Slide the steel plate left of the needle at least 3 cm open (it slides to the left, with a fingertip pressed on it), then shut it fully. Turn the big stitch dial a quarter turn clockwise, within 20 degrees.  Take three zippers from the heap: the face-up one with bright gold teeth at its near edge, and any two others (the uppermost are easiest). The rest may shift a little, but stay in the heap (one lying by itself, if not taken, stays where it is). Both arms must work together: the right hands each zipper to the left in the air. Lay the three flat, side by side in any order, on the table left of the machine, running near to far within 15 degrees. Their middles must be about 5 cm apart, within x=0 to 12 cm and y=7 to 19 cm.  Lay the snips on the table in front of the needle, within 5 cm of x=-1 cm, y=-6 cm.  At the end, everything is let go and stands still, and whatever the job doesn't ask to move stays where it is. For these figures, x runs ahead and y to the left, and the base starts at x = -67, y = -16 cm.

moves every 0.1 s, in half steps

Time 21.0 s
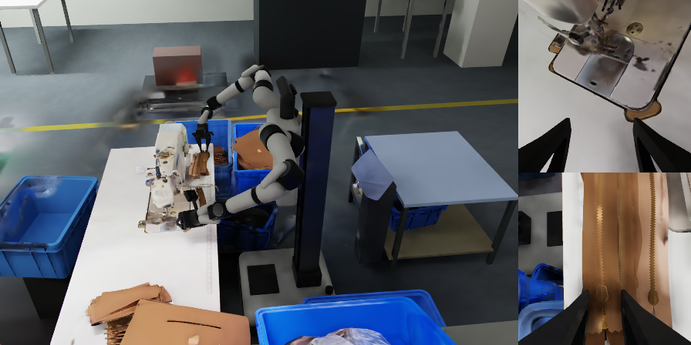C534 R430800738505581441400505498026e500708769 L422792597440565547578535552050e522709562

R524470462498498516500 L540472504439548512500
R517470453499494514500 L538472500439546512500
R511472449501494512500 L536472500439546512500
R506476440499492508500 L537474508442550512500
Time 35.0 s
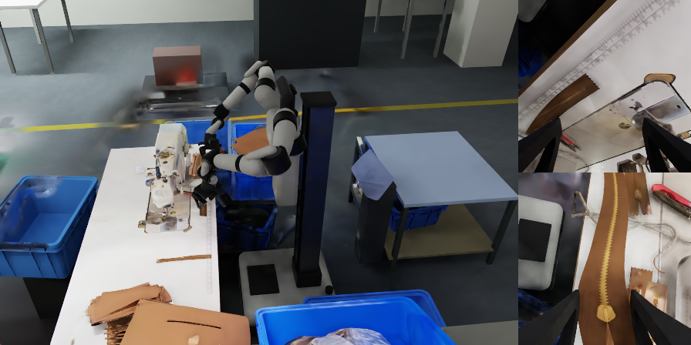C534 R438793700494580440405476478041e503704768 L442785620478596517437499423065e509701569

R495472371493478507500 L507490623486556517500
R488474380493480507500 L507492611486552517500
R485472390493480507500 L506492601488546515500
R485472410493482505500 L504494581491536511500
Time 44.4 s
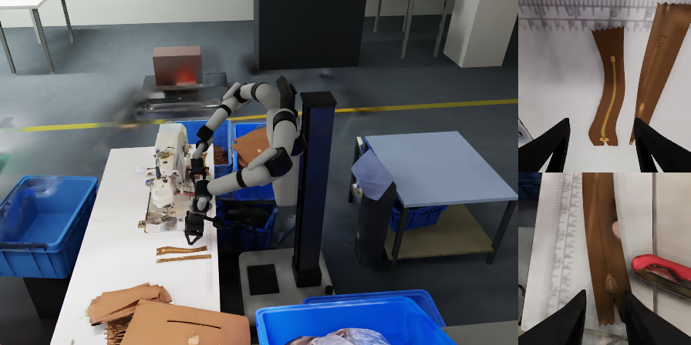C534 R430807670509581442401501485031e478727758 L431797576474597498510501401052e512702568

R500498500500500500495 L503496510500506500500
R502494500500500500495 L508492521502512500500
R502486500500500500505 L515484546504524498500
R500484504 L522478561506532497500
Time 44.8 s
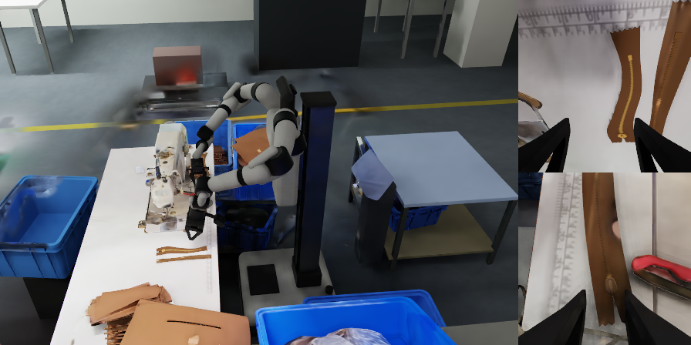C534 R430806670509581442401501485031e478726758 L432795581474596501502502400052e512701568

R502476504 L529472586506542497500
R503472506500498500500 L534470598506550499500
R505464507497492506500 L533470608504554500500
R509462507497488510500 L529472608500556502500
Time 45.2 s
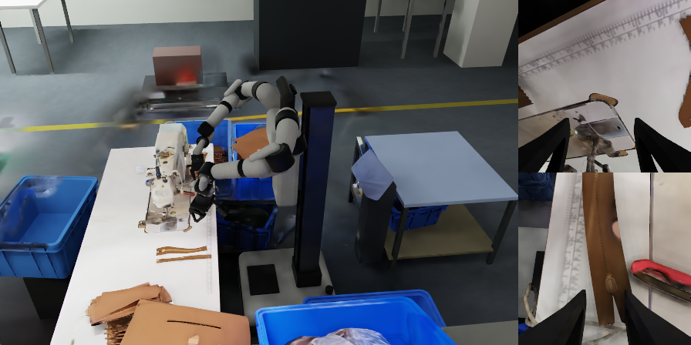C534 R430800670509580441402498482031e480723759 L438788602477596514463505407052e513698569

R510462505497484514500 L526478617493558505500
R510464505497482514500 L523482623491558509500
R512470505499484512500 L519488623489558511500
R509474507499486512500 L516492618487556513500
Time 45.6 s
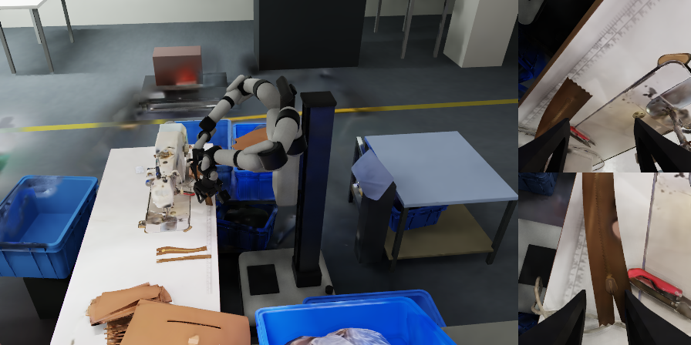C534 R432793670507580440405487472031e483718761 L441784626476596517430495429052e506698572

R512478505499488510500 L515494610486552515500
R512482505499488508500 L512496598484546514500
R510484505499490506500 L506498573487536511500
R508486505500492504500 L505498563491530509500
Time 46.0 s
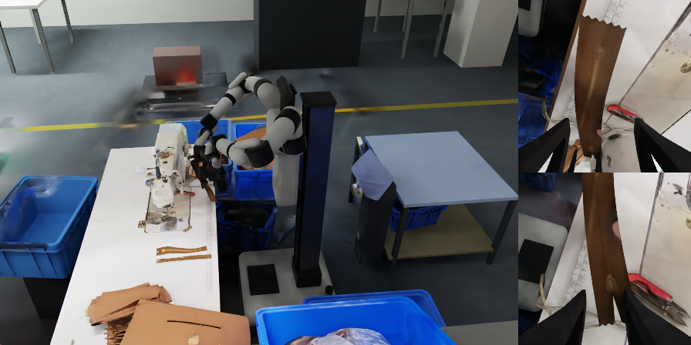C534 R433790670507579439408481466031e485716762 L443783643473595517414484451052e497699576

R506490505500494504500 L506502541493520505500
R504492502 L507502529493516505500
R504496502 L501510514496508504500e486494517
R502496502 L497518508e487496513
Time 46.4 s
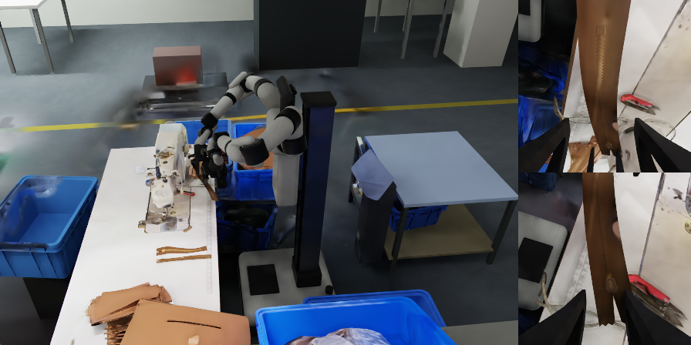C534 R433789670507579439409480464031e486715763 L444784650472595516410480462052e492699579

R502498504 L487528505
L485534505
L491532505
L496526504
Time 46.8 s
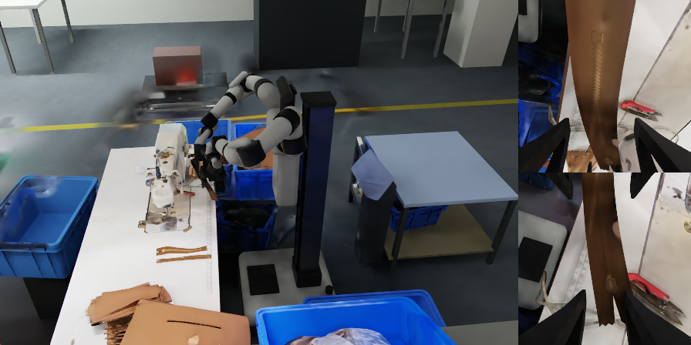C534 R433789671506579439409479464031e486715763 L442788650472595516410479462052e490701581

L494514503
L498508502
L498506500
L498504500
L500504500
L500506500
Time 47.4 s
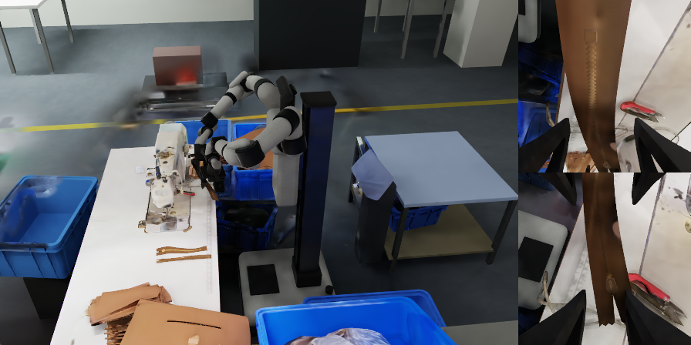C534 R434789671507579439409480464031e486715763 L442789651471594516410479462052e489702581

L500504498
hold
hold
hold
L498502500500500500470
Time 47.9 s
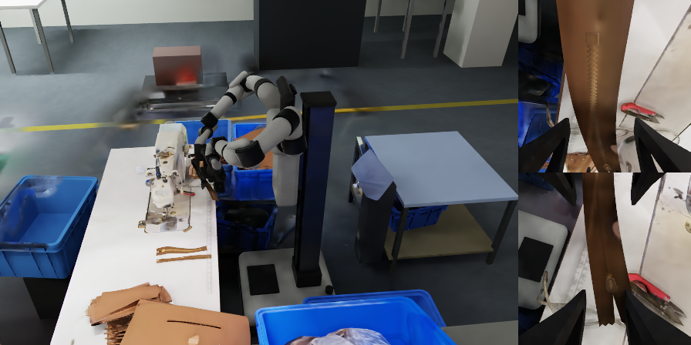C534 R434789671507579439409480463031e486715763 L442790651471594516410479462045e489702581

L498504500500500500470
L500504500500500500483
L498500500500500500492
L498500500500500500492
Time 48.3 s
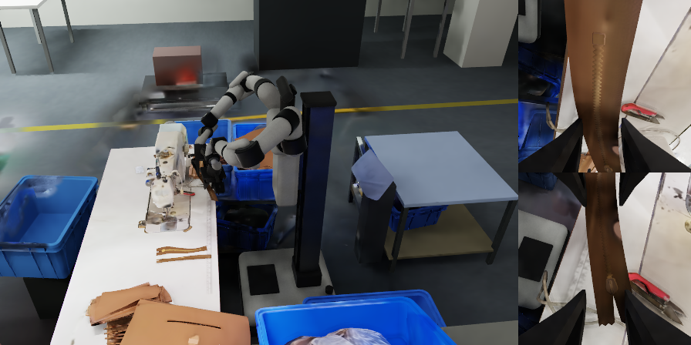C534 R433788671506579439409480464031e486715763 L442790651471594516410479462031e489702581

L498500500500500500492
R500500498500498500526
R500498498500498500526
R497496512500500500516 L503498492
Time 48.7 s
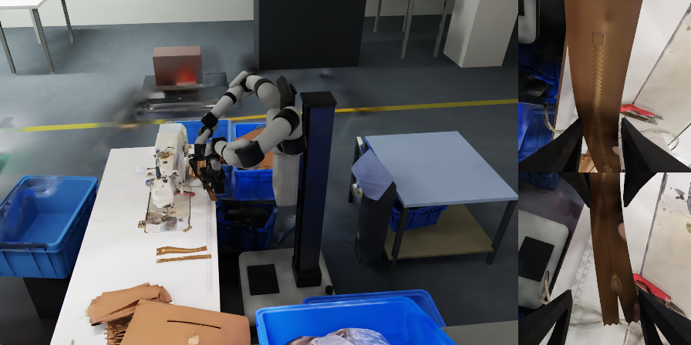C534 R434788671507579439410480463055e486714763 L441790650471594516410478462031e489702581

R495492526 L507498487
R497484546509488509500 L514500465500494496490
R500478558516476518500 L519500454503490494490
R501478550525460531500 L511498431509472491490
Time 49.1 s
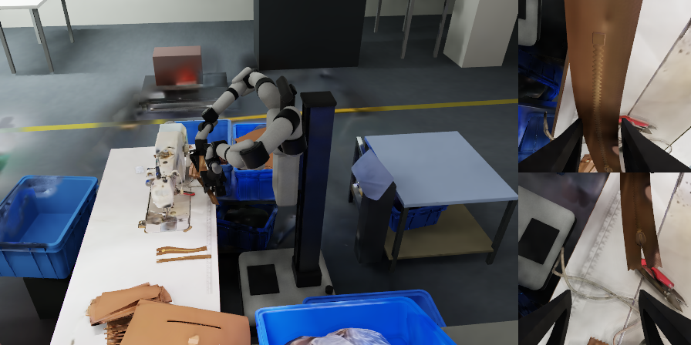C534 R435787678509583444415478453055e490710764 L443791645472595515411480459031e493702578

R508482535532448536500 L507498416514458485490
R512480521534442538500 L502498404516448482490
R510478521534442538500 L496498403516444482490
R512482523534442538500 L490500400516440484490
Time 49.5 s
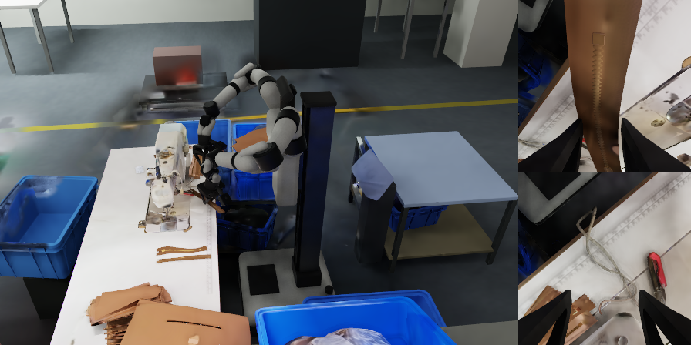C534 R437783685502595469448474418055e492705764 L443791628477596516428495431031e504700572

R514484524534442538500 L486504402514440485490
R511484525536444538500 L472510403509440491490
R507482527536446538500 L462514406505440492490
R494484534540452542500e521468492 L453518413498444496490
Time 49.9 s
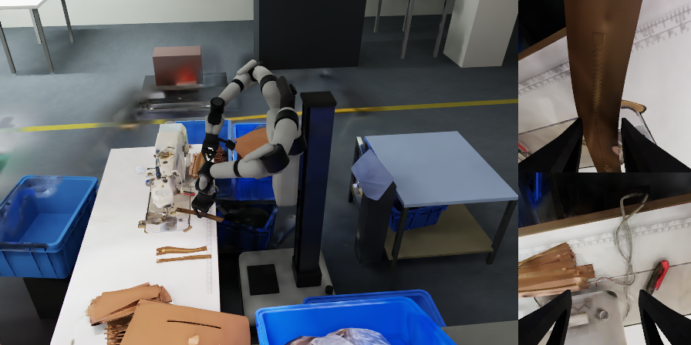C534 R440780691480598495497494400055e495701764 L437793606478597513469506405031e509700570

R484488541543458547500e523468490 L446522420494446499490
R466482541545464551500 L444524436494452501490
R455482542547470555500 L447522448494458501490
R455492550547476555500 L458526459496468502490
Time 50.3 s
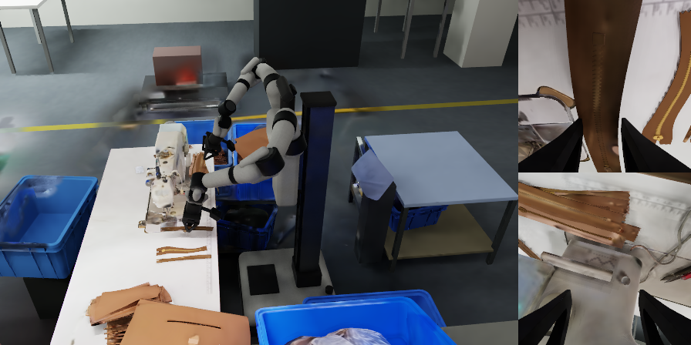C534 R432778700443580517518532407055e498698763 L426798592475597500502500400031e505703570

R457494550545478555500e507496493 L467530468496478502490
R455492548541480553500e501494490 L484534482498488500490
R450484539541480551500 L493532493
R453480529532484544500 L496524500
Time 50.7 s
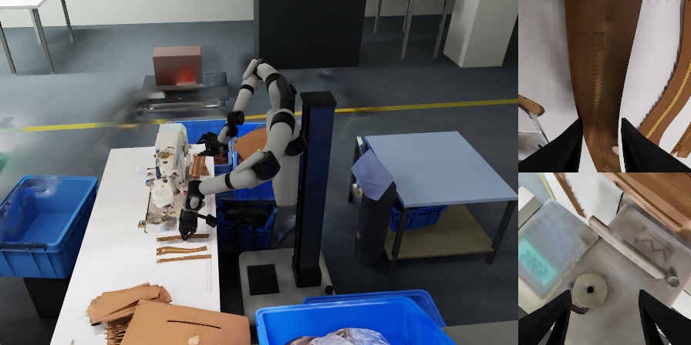C534 R424776710416548526513564424055e499698762 L423805587475597496510498401031e501707570

R473496523525488531500 L496518502
R482500516516492522500 L495512506
R487500509510494515500e486490484 L497510506
R492500503505498507500e488486485 L497504506
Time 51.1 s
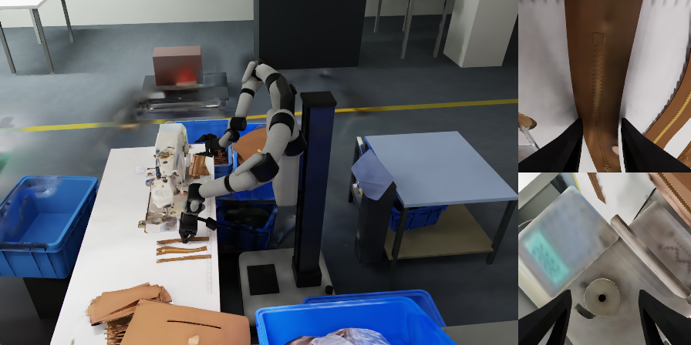C534 R422778714409533526508574433055e498699761 L423808587475597495510498401031e500709570

R488490497 L497500506
R489486493 L497498506
R496496496 L497498506
R496496498 L497498506
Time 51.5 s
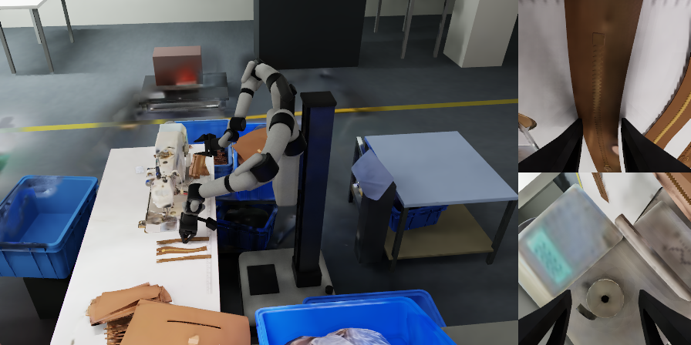C534 R421777714409532526507575434055e497698760 L423808587475597496510498401031e500709570

R496498498 L497498506
R496498500
R498498498
hold
hold
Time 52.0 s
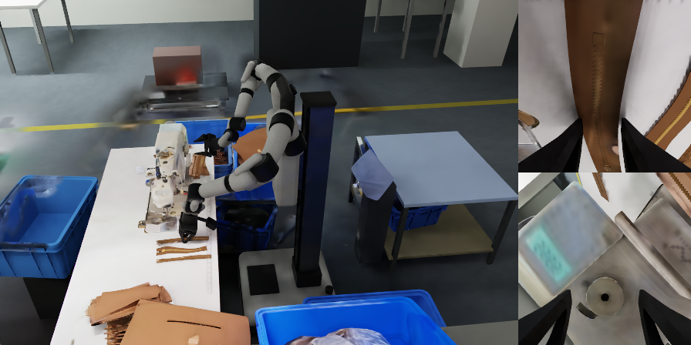C534 R421776713409532526507574434055e497698760 L423807588475597496510499401031e500709570

R498500500 L500500500500500500523
R496500500 L500500500500500500523
R494500497 L502488500500500500516
R494500497 L504474500
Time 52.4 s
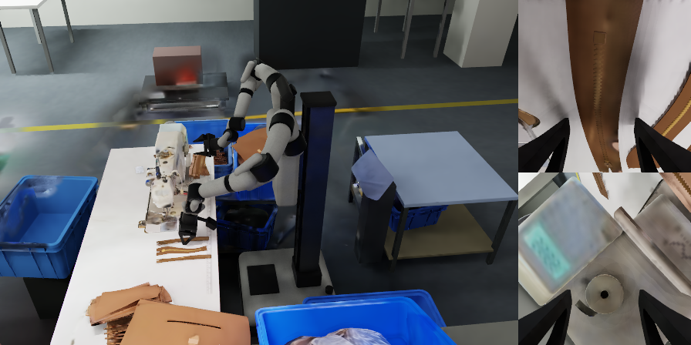C534 R420776712409532526507574433055e496698760 L423807588475597496510499401052e500709570

R492500501e493488489 L513450509
R492502501e493488489 L519430512498502500500
R492500499 L527448549498506504500
R494504497 L535478584497510506500
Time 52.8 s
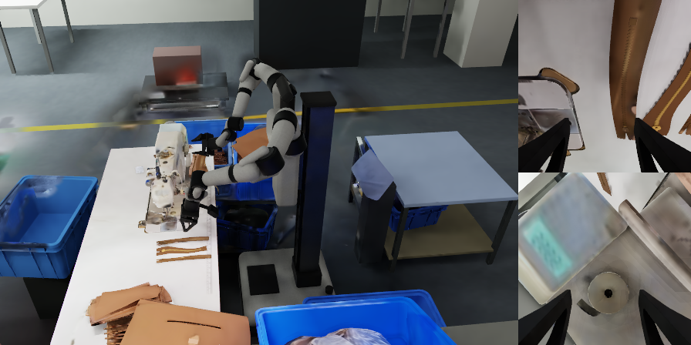C534 R418775712408531526506574433055e495696758 L424796594472596498508500400052e505702570

R494506499 L543498609499512506500
R492504497 L539498609497512508500
R492504497 L525494609497512510500
R494506499 L518500615497512508500
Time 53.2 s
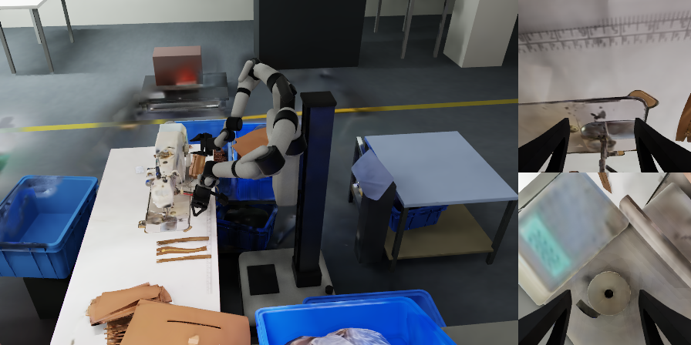C534 R416775712408530526505574433055e494697758 L432796621465594501498501400052e504703571

R492506499 L505506621499514508500
R492506499 L497510624499516508500
R494506499 L486516619499516508500
R494506499 L476518618499516510500
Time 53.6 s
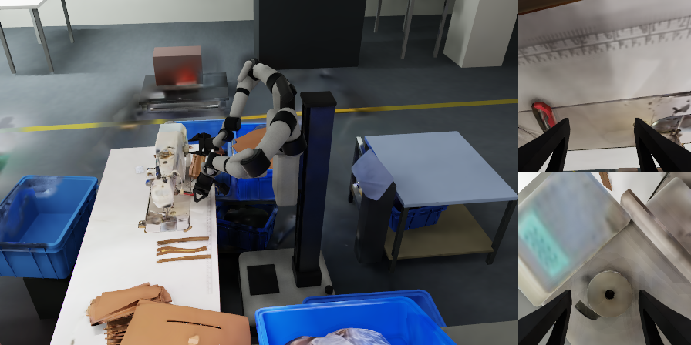C534 R415774712408530526505574433055e493697757 L430797646460591506487501401052e492709576

R494508499 L469518603499514510500
R494508499 L466516591499512508500
R496508500 L460516558498506504500
R496506500e497492492 L452516531
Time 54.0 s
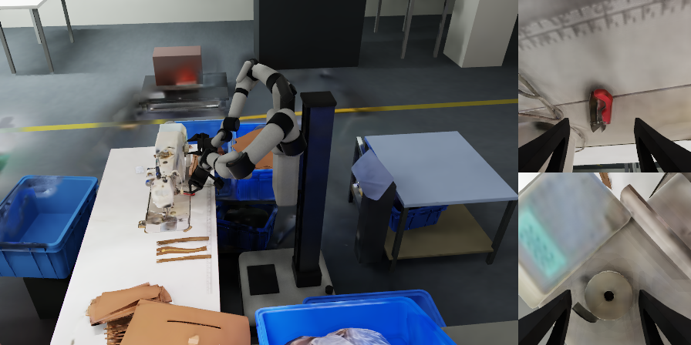C534 R413775711409531526505574433055e492697757 L422800662456589510481502402052e480716585

R496506500e497492492 L461514508
R496502498 L478514502
R500506500 L492508501
R502506500 L496504498
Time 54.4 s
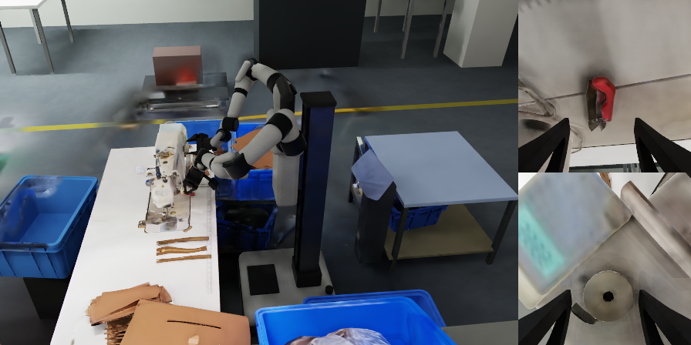C534 R412774711408531526506574433055e491696756 L417801663456589509481501402052e477719588

R502506502 L501502494
R502506502 L501502494
R502506500 L501502494
R502504500 L498502496
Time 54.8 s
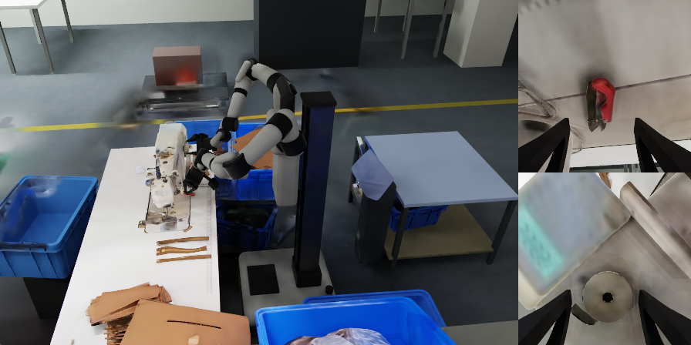C534 R412775711409531526506574433055e491696756 L417802663456589509481500402052e477719588

R502504500 L498502496
hold
R502504502
hold
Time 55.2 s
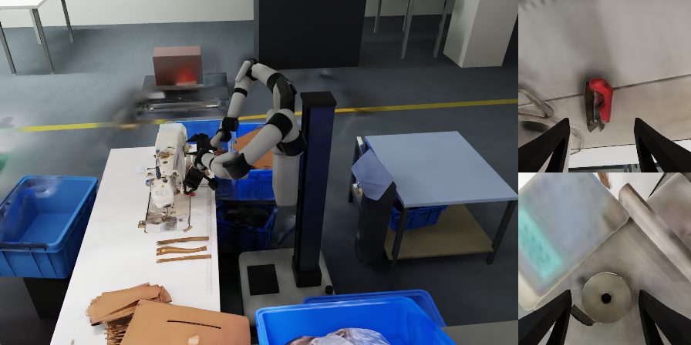C534 R412775711409531526506574433055e491696756 L417802663456589508481500402052e477719588

hold
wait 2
R500500500498498500495 L494506503
R500500500498498500495 L487512505
R500496500500500502490 L487520509500502502500
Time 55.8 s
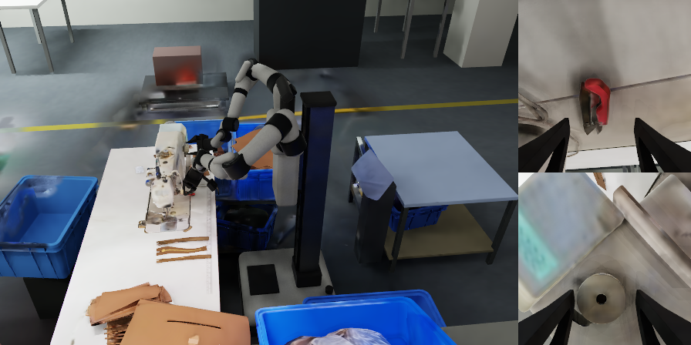C534 R413776711409532525508574433049e491696756 L415803662455589507481499402052e476720588

R498496502500500502490 L489524511
R498496502500500502490 L497522512
R500496500500500502490 L501518508
R500498498500500500490 L501508506
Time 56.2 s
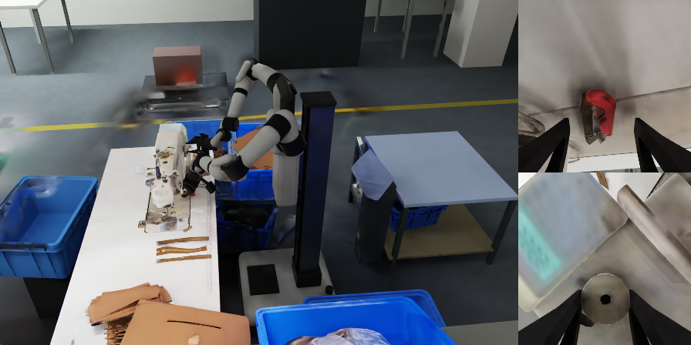C534 R412775711409532525507574433037e491696756 L414807664455589508480498402052e475722590

R500500498500500500491 L502504504
R500500500500500500495 L502502502
R500500500500500500495 L502502502
R500500500500500500495 L502502502
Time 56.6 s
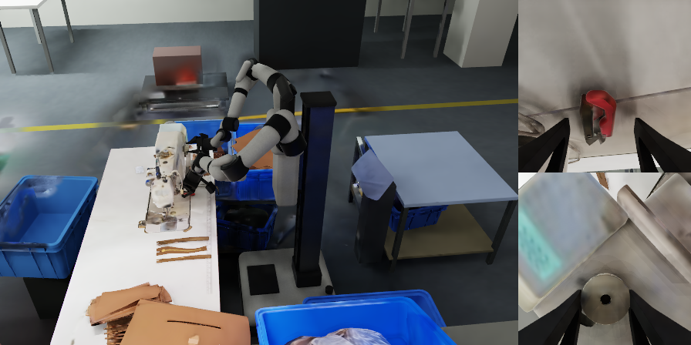C534 R412775711409532525507574433037e491696756 L414807664455589508480498402052e475723590

R500500500500500500505 L502502502
L502502502
L502502502
L502502502
L502502502
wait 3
R500500500492500499500 L502502502500500500495
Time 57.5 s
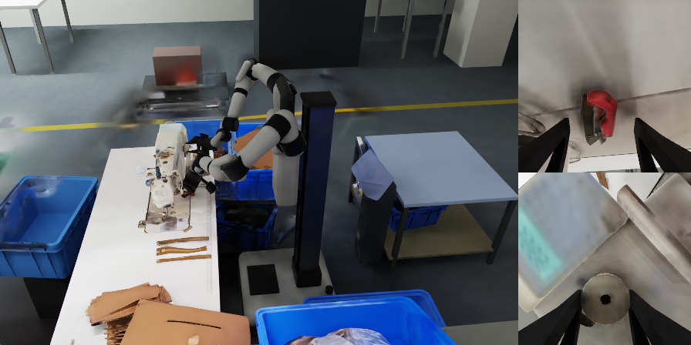C534 R412775711409532525507574433037e491696756 L414807664455589508480499402052e475723590

R500500498484500498500 L502502502500500500495
R498500500468500497500 L502502500500500498490
R498500500458500496500 L500502496500500498490
R500502502452500495500 L498500496500498500490
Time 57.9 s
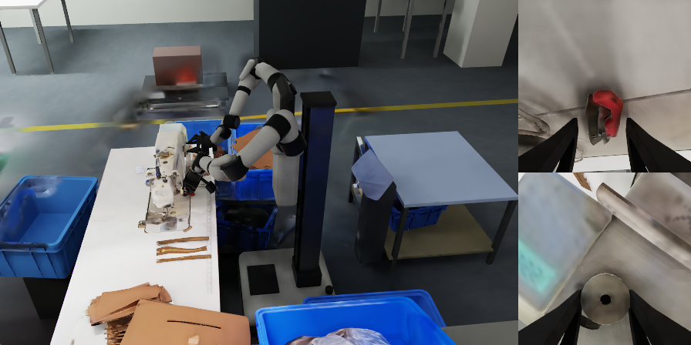C534 R412775711409538518508559420037e496696759 L414807665455589509480500402039e475723590

R500502502448500495500 L498500496500498500490
R500502502448500495500 L500500498500500500490
R502502502448502493500 L500500498500500500490
R502502500448500493500 L500500498500500500490
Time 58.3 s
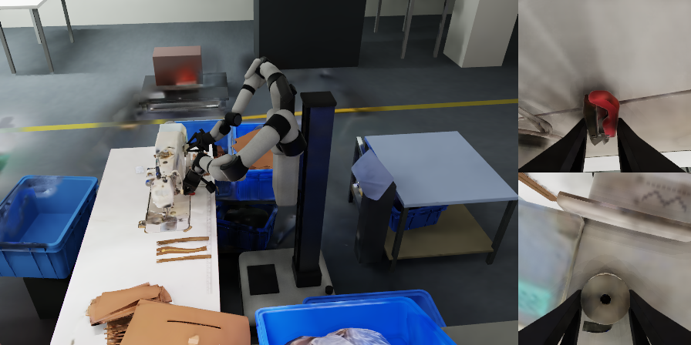C534 R412775711411545503510525404037e503697762 L414807665455589509479500402024e475723590

R500504502448500493500 L500500498500500500490
R500504502448500495500 L500500498500500500490
R502502500448500495500 L500500498500500500495
R502502498448500493500 L500500498500500500495
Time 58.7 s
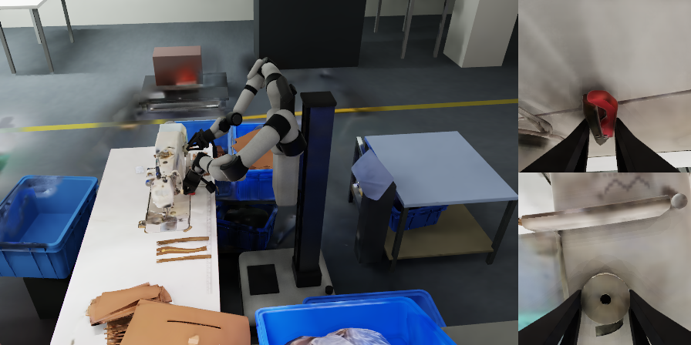C534 R412775711412546485510487401037e507698764 L414807665455589509479500402020e475723590

R502504500448500493500 L500500498500500500495
R502504500448500495500 L500500498500500500505
R502504498448500495500
R502504498456500494500
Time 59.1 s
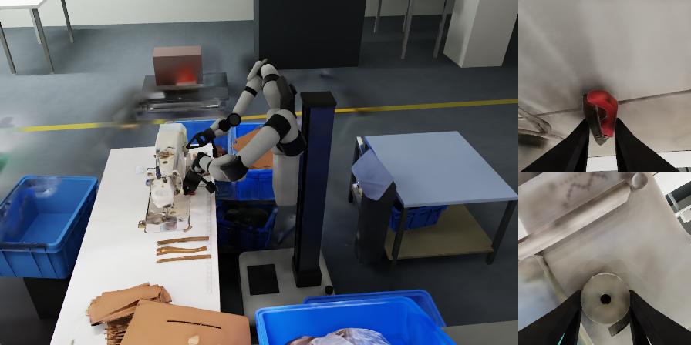C534 R412775711414540467508448415037e506701766 L414807665455589509480500402020e475723590

R502504498462500494500
R500502498472500495500
R500502498482500498500
R500502498490500499500
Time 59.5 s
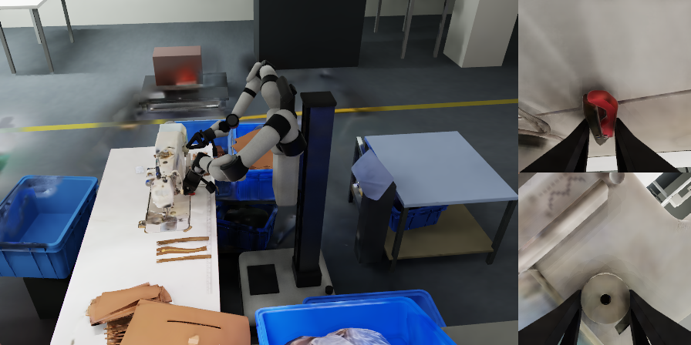C534 R412775711415535461507434425037e505702766 L414807665455589509480500402020e475723590

hold
hold
hold
hold
R502502500500500498520 L507494491
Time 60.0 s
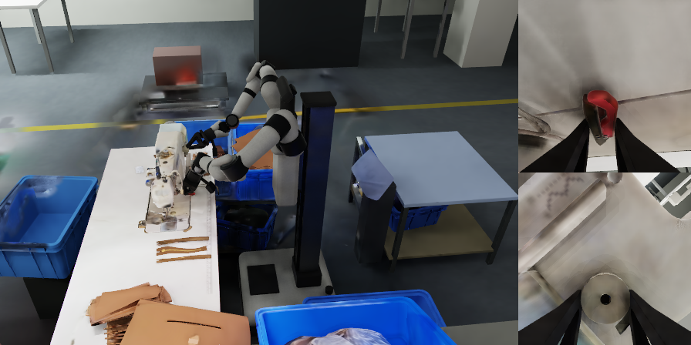C534 R413775711415535461507433426041e505702766 L414807664455589509480500402020e476722589

R502502500500500498520 L514486481
R506500499500500498512 L536480459498508500500
R510500499 L550470447500516502500
R520498502 L562472422500526502500
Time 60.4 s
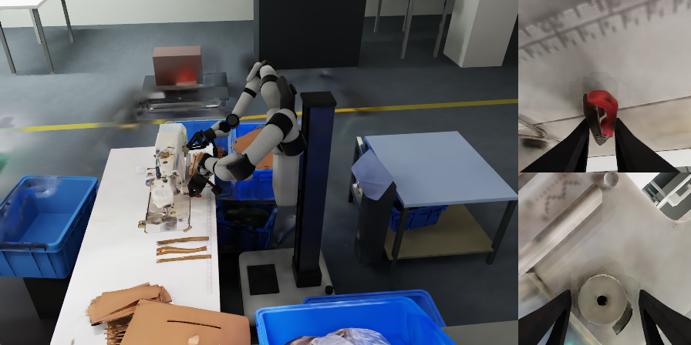C534 R413775710415535460507433426056e505702766 L422805658457590512474500403020e481717584

R529500507 L564476400500532502500
R533498507 L554488387500532502500
R532492505 L540498385500530502500
R532494505 L530502401500526502500
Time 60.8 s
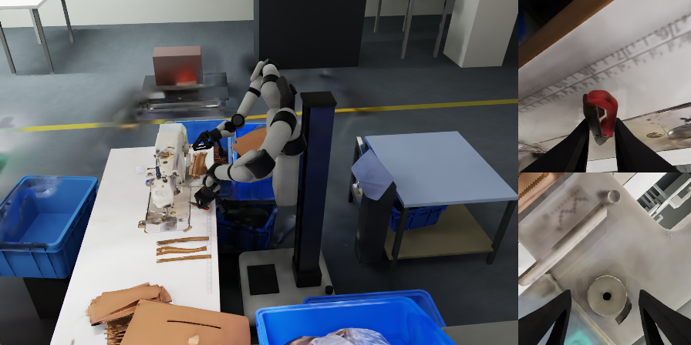C534 R421776711416536460506433426056e510701766 L435804634461589522450500413020e499707573

R534494505 L526502418500522500500
R528494505 L514506443500516502500
R524494504 L504512458500510502500
R516492504 L500514484
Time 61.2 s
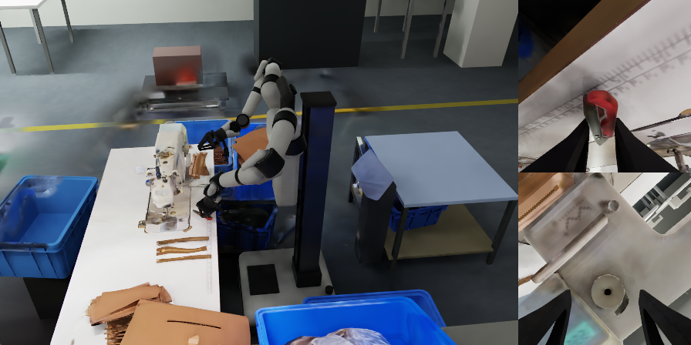C534 R426776712416536460506433426056e513699766 L438806622464589526441499419020e505705570

R512492503 L498516498
R506494503 L499510506
R504494500 L497504506
R500494500 L495500506
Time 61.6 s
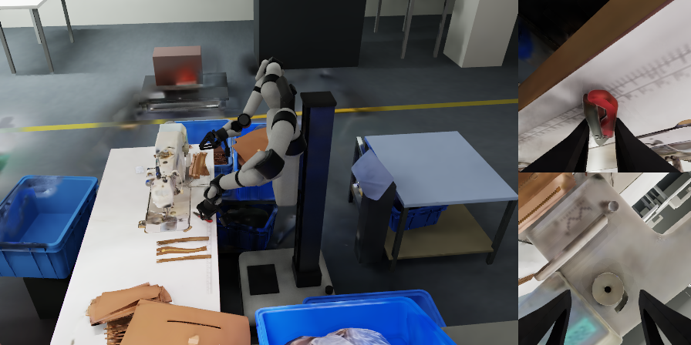C534 R427776712416536460506433426056e515699766 L438807622464589526441500419020e505706570

R500496500 L495500506
R500496500 L495500506
R500496500 L495500506
L497500506
hold
L500500502500500500524
